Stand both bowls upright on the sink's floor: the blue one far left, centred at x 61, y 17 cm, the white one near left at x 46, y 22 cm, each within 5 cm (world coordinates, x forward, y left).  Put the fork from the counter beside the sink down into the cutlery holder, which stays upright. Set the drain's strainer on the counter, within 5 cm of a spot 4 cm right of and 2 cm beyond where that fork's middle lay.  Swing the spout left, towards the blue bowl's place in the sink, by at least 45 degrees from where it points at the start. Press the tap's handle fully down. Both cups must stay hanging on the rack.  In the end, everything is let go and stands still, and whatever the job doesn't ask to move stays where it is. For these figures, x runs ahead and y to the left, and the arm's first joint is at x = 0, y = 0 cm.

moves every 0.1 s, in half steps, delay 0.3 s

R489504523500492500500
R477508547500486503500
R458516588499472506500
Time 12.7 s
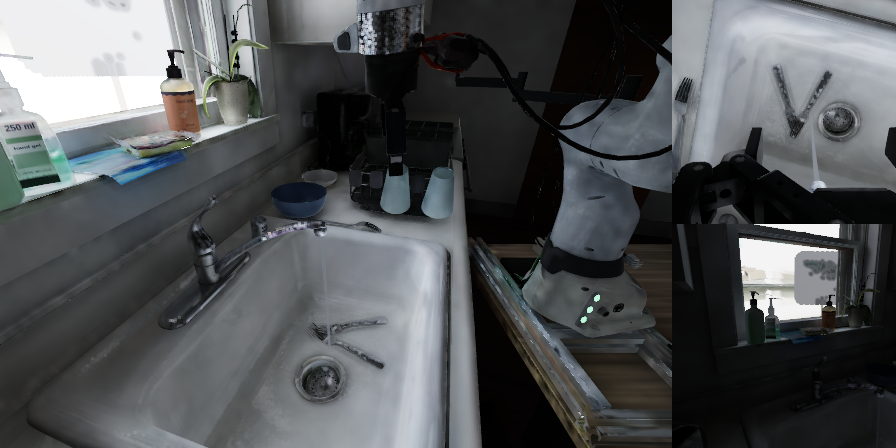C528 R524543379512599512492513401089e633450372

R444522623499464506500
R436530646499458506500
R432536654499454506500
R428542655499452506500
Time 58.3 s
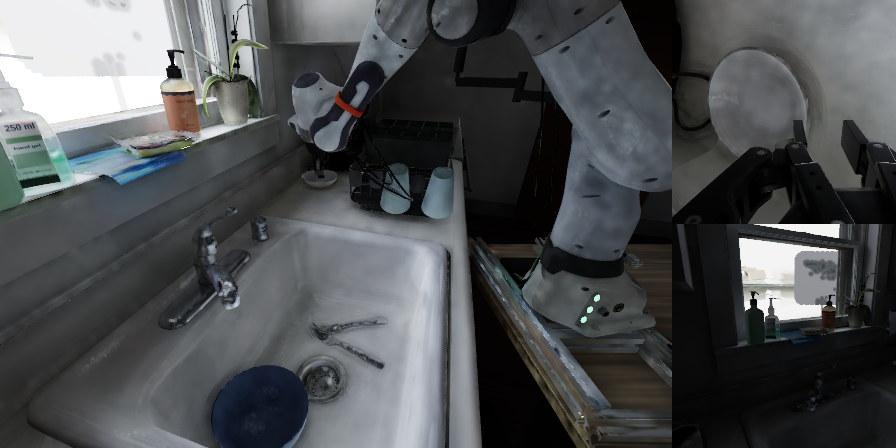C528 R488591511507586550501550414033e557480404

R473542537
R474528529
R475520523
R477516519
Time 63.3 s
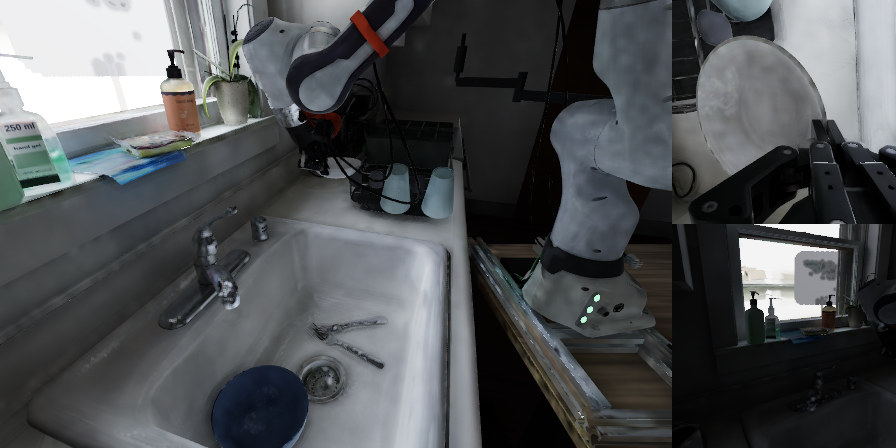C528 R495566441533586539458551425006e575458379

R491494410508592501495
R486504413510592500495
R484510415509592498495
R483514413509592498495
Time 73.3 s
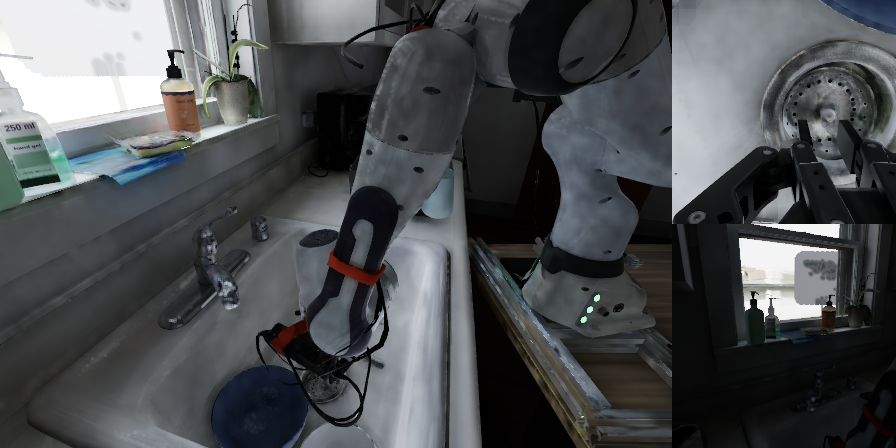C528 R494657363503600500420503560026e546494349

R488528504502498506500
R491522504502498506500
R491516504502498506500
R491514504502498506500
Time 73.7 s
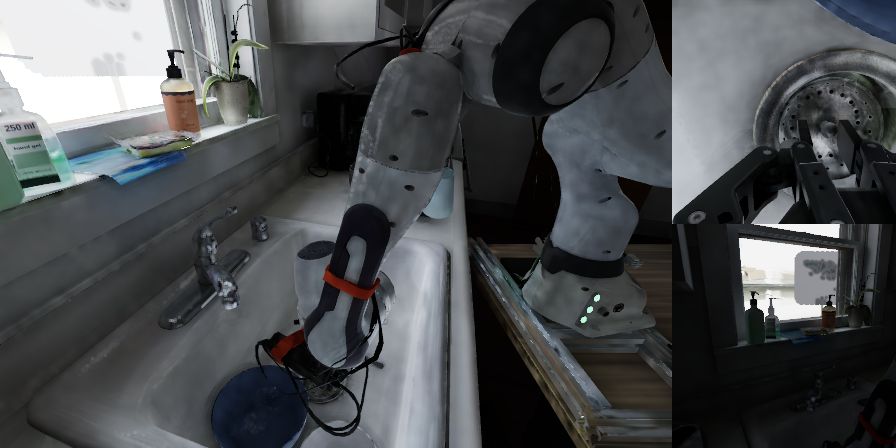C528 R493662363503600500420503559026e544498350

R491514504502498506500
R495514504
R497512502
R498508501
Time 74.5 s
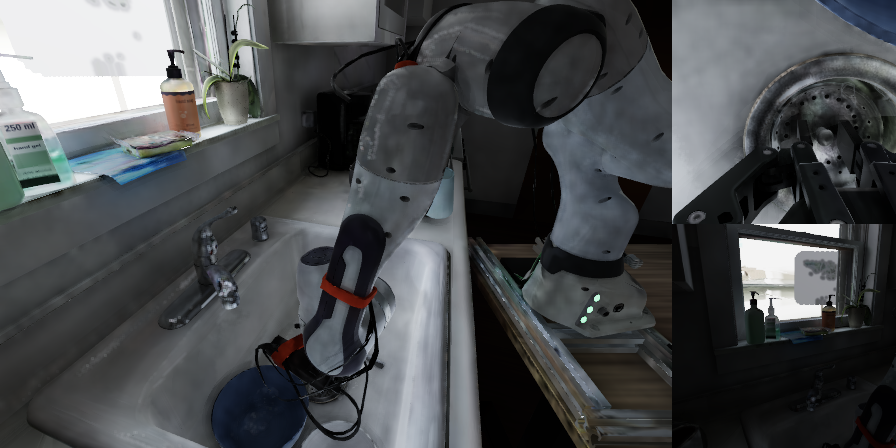C528 R492664364500600501419500559026e543501349

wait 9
R500498500500500500474
R500498500500500500474
R500498500500500500477
R503498500500500500487
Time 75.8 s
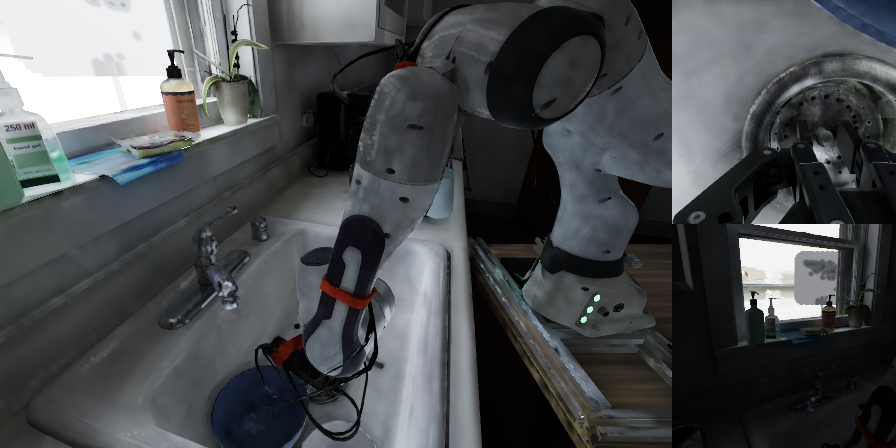C528 R492664364500600501419500559025e543501349

R503498500500500500488
R503498500500500500488
R503470500500500500488
R503442500
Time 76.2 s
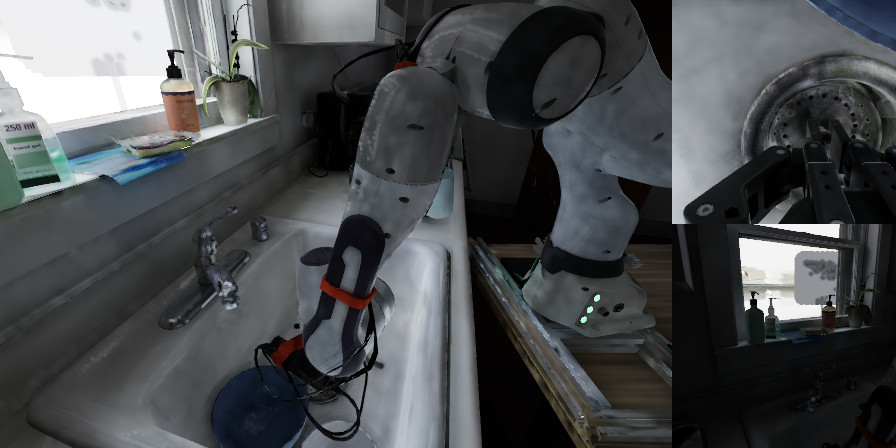C528 R492664364500600501419500559013e543501349

R503392508
R506352515499498498490
R517322530499494496490
R523306538499494496490
R536306548500494493490
R543310552500494493490
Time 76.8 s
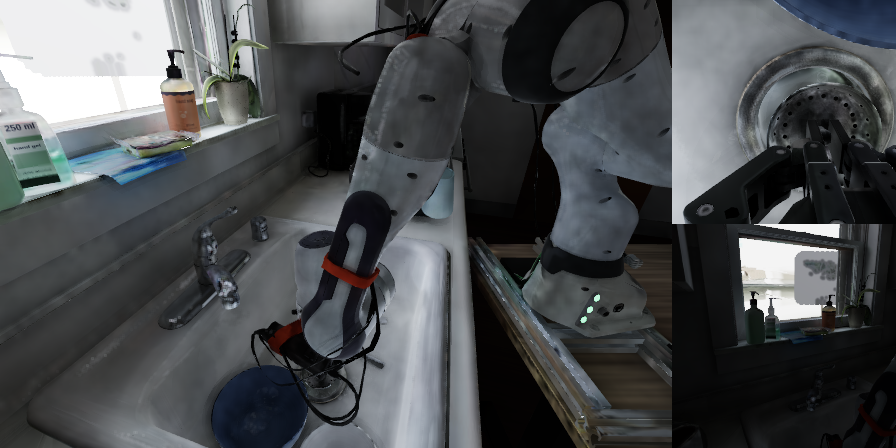C528 R490653366498600501418498557013e547493350

R547320560500494493490
R547328567498494494490
R546342583498492494490
R543354595499492496490e611414577
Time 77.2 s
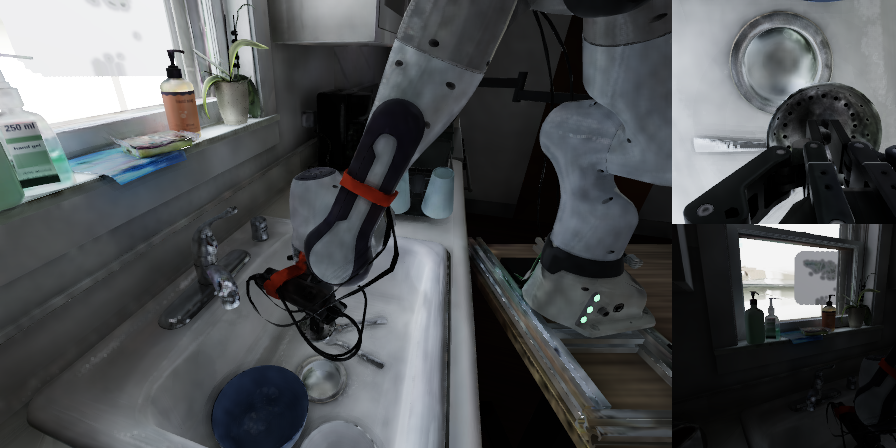C528 R489627375499600502415498553013e560474354

R540374612498492497490e598432579
R537390622498492497490
R533410632498490497490
R528424643499488496490
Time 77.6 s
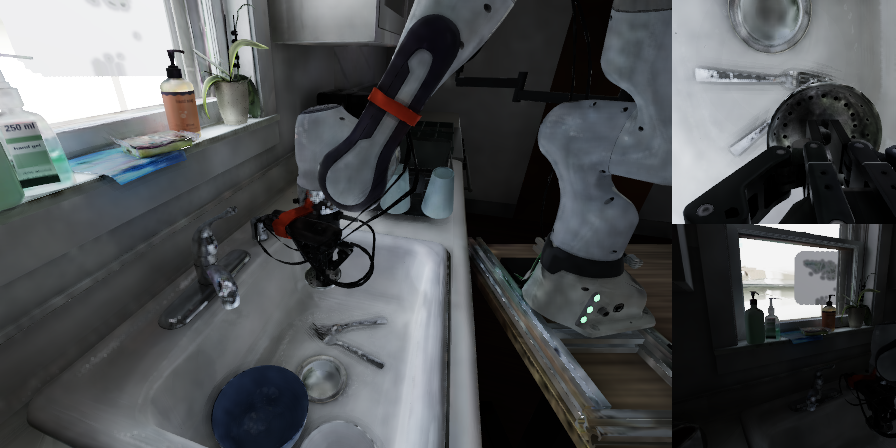C528 R493605390500600504413498549013e574460363

R523438652499488496490
R516446660500488497490
R510464666502488496490
R507482668502490496490
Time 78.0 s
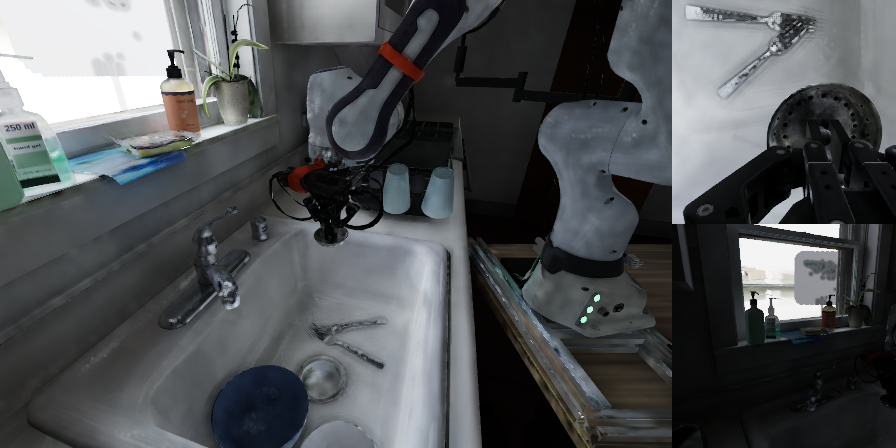C528 R497593411500600503411499545013e582455372

R504518664502492496490
R499548657504494495490
R493564629504496492490
R489570603506496491490
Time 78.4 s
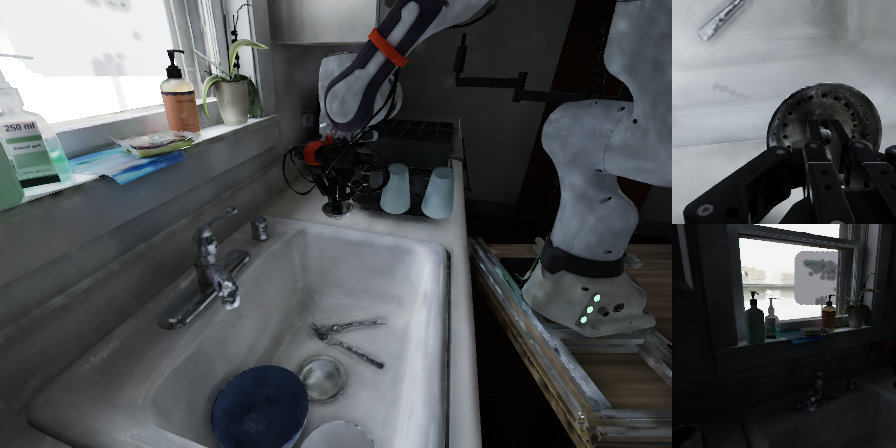C528 R501588436499600502409498541013e581456378

R481562566504498492490
R478552541504498495490
R476542525
R479534518
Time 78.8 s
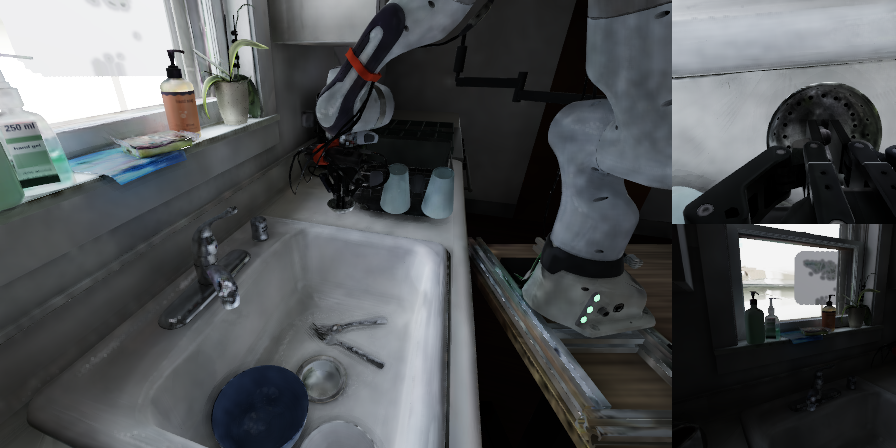C528 R504596454499600502408499540013e570462382

R480520517
R482510516
R482502516
R481500514
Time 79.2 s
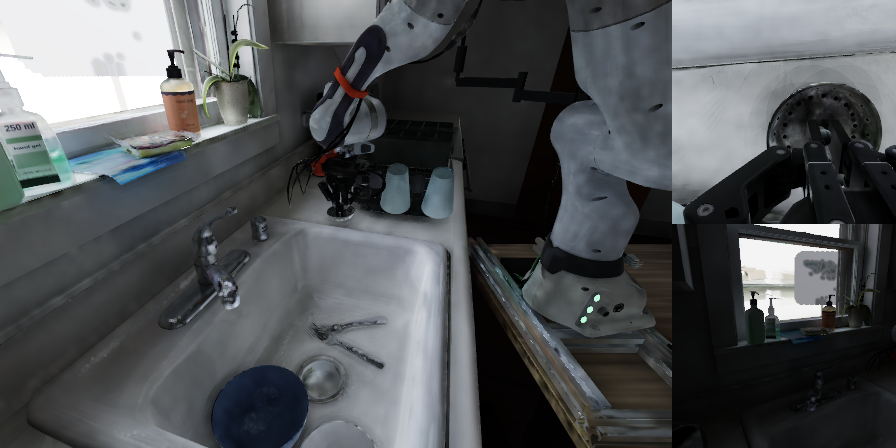C528 R503603457501600502408501540013e563467383

R484500512
R490502507
R496502505
hold
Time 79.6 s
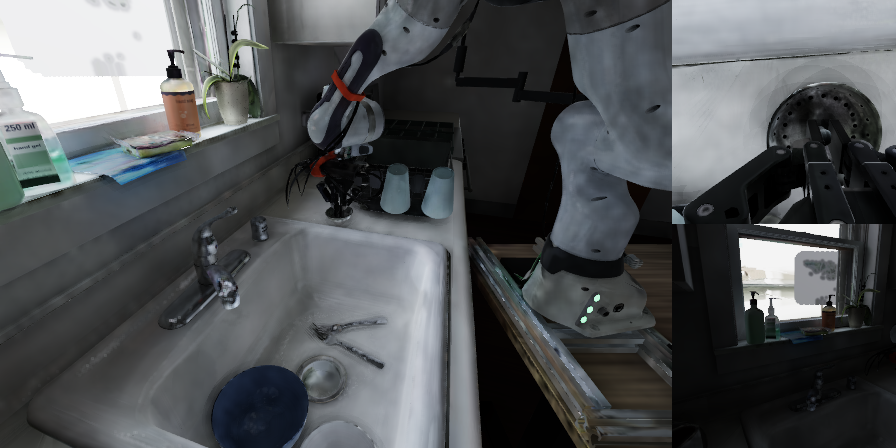C528 R502603458501600503408500539013e562468383

hold
hold
hold
hold
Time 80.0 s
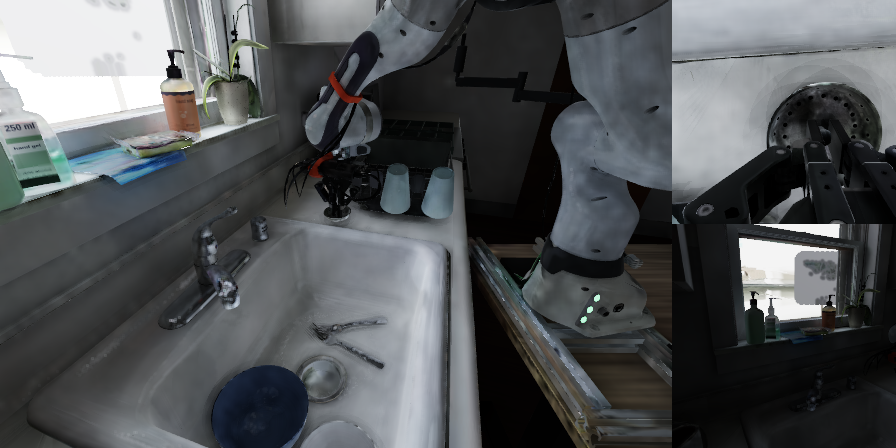C528 R501604459501600504408500539013e561469383

R500498497500500500515
R500498497500500500515
R500498497500500500515
R500498497500500500507
R500474497
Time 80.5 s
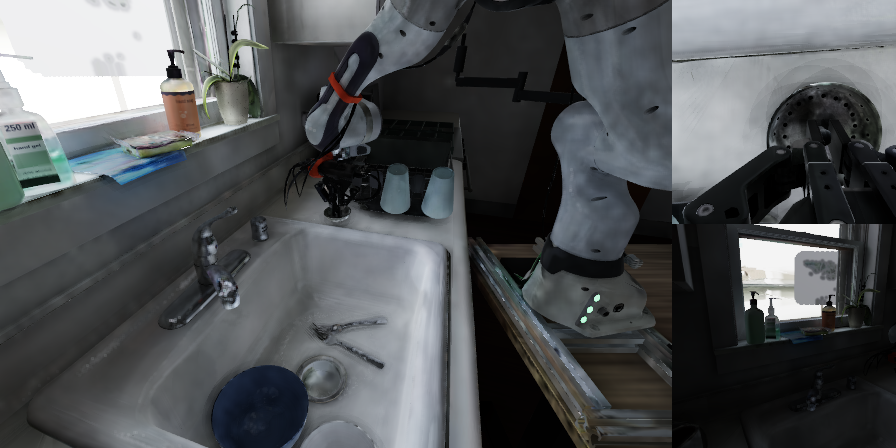C528 R501604459501600504408500539017e561469383

R499448496
R503408480500500500507
R510374460499500498507
R521362420496502498532
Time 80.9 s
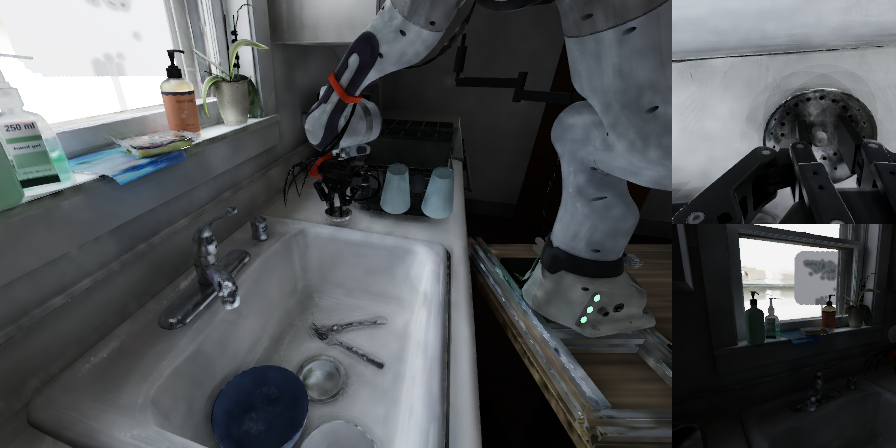C528 R500603459501600504408499539028e562468382

R530366386493502498527
R539388367492504499540
R545408362490504500534
R545434385488502501533
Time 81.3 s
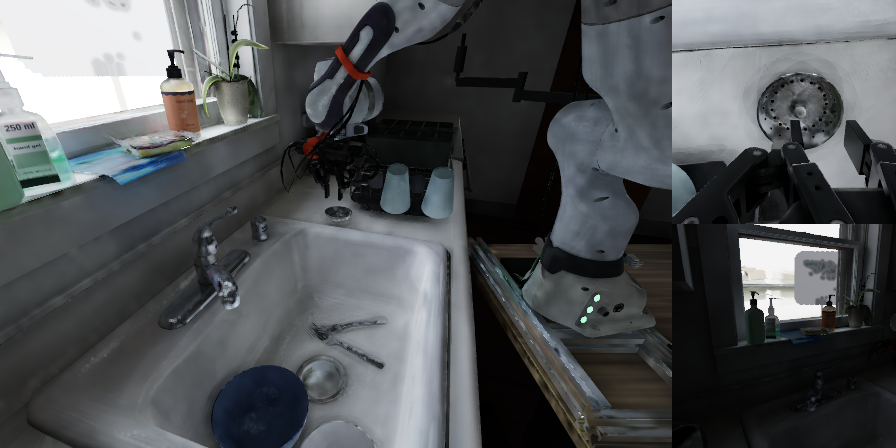C528 R498588457501600508407498538042e570462380

R543452406488502501523
R537472438490502500514
R532486462492504499505
R527494475495504496500
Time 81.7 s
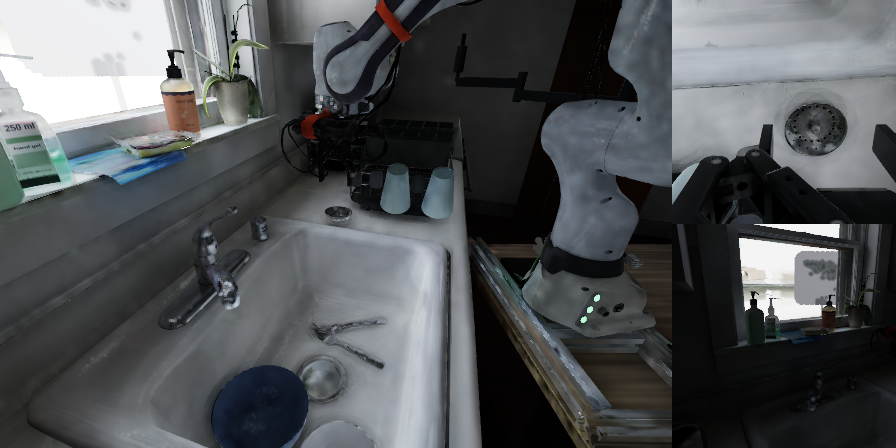C528 R500574442501600508407498538079e588453381

R523500483
R521500487
R521500487
R516500488
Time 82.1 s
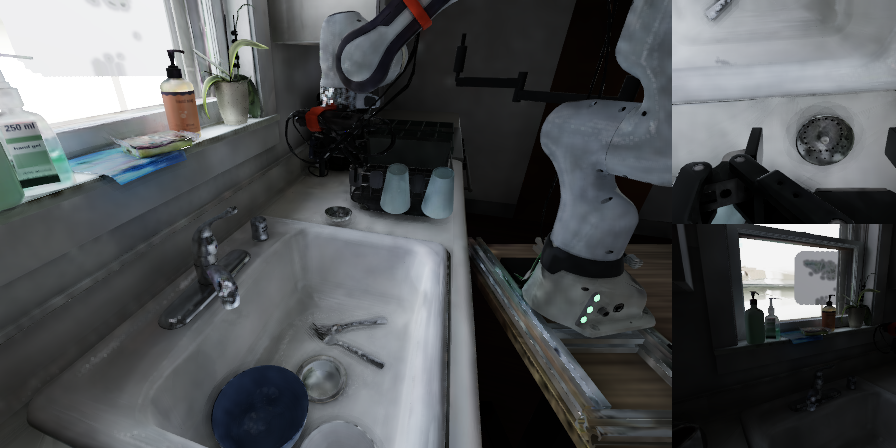C528 R502571438499600504408498538088e596451385

R511498492
R506496495
hold
hold
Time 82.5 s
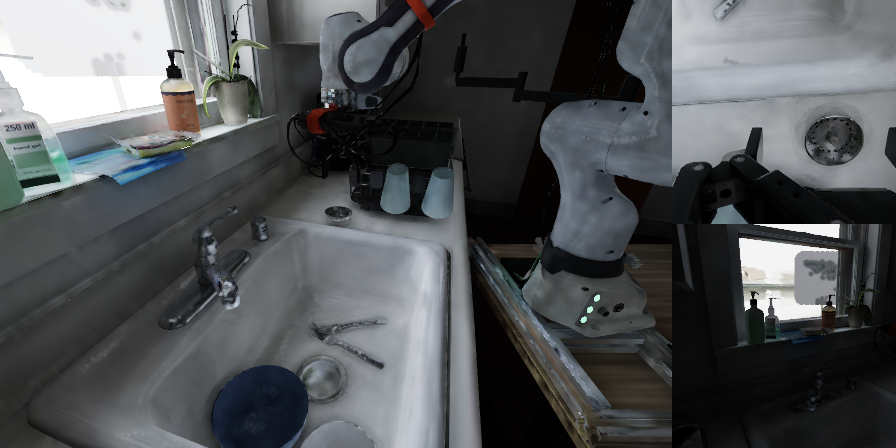C528 R504571436502600504408500539088e597451385

hold
hold
hold
hold
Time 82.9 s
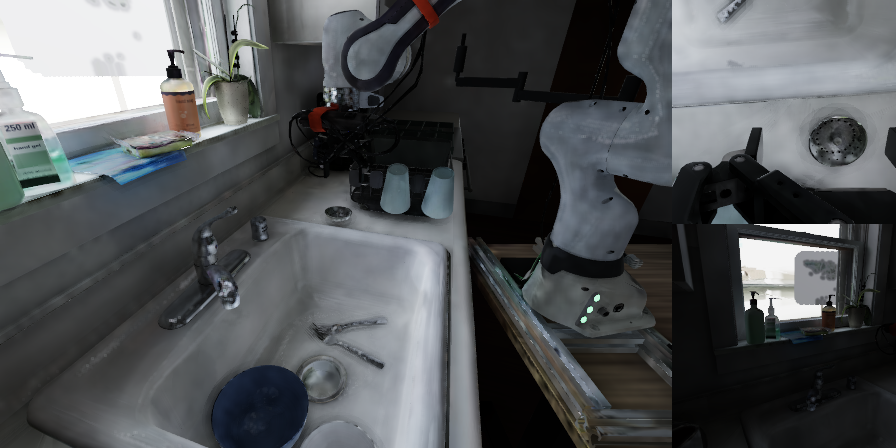C528 R505571436502600503408500539088e599451386

R497502502
R498502504
R498502504
R498502504
R498502504
R498502504
R498502504
R498502504
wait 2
R497500502
R496498501
R496498501
hold
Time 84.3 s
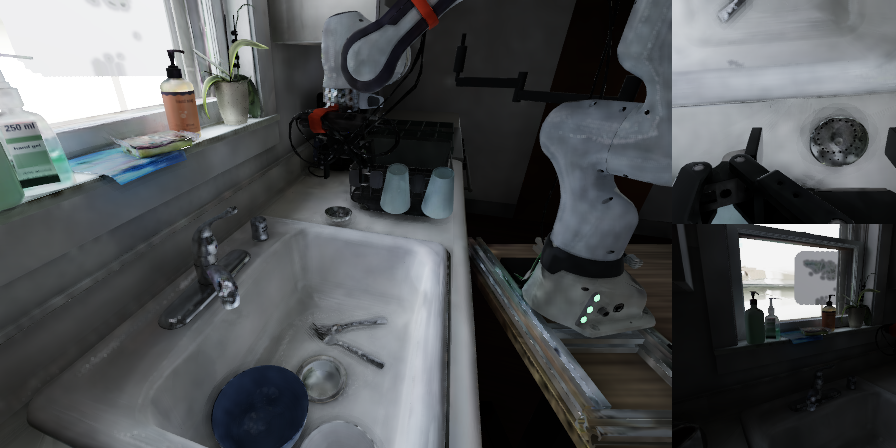C528 R505571436502600504408501539088e598451386

hold
hold
hold
hold
hold
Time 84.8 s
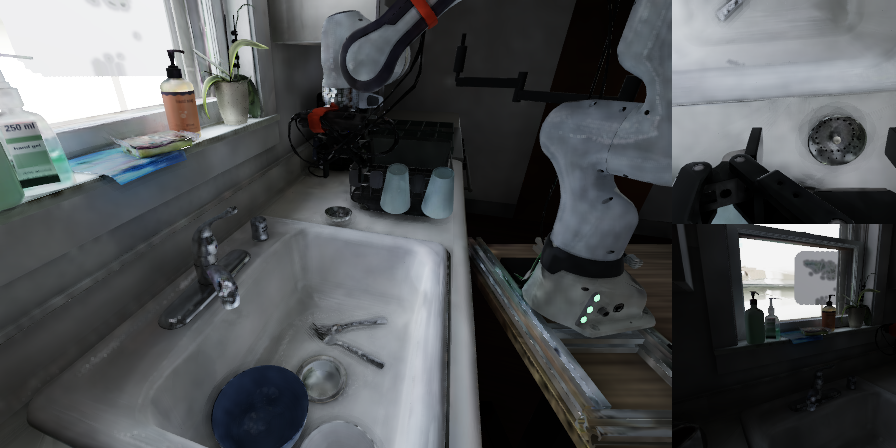C528 R504571436502600504408500539088e598451386

hold
hold
hold
hold
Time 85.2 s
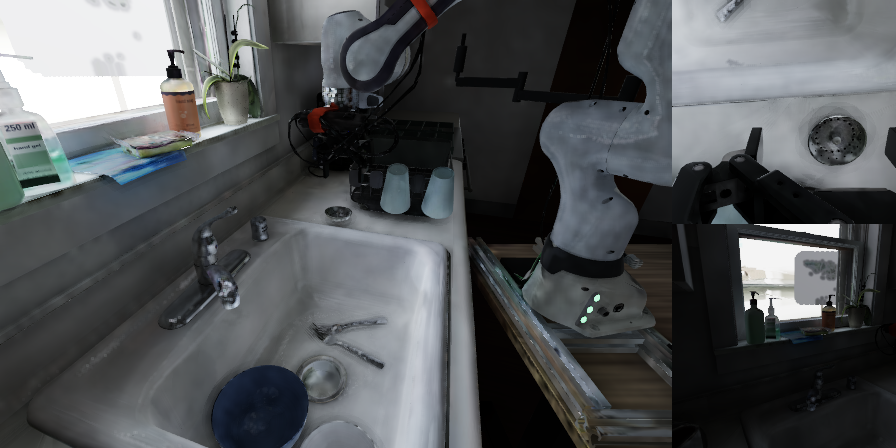C528 R504571436502600504408500539088e598451386

hold
hold
hold
hold
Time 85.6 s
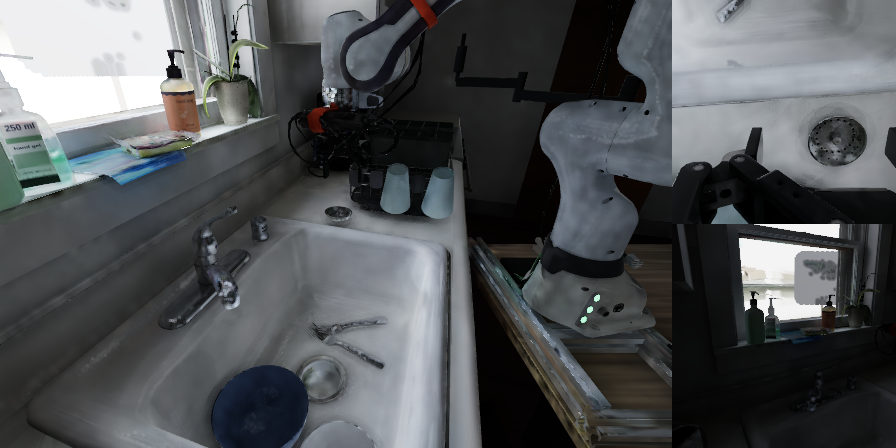C528 R504571436502600504408500540088e598451386

done
